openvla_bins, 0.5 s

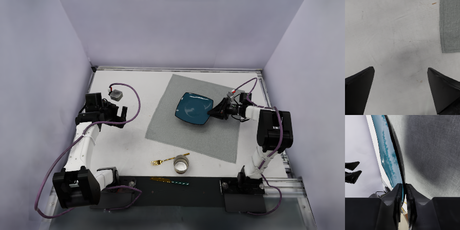R 207 -13 1033, -80 -10 59, 44 57 69, 4. L -271 17 925, 23 -15 96, 94 28 -18, 82. Camera 962, 1 -52 -86

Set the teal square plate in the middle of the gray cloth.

161 109 155 135 128 122 0 128 128 128 128 128 128 255
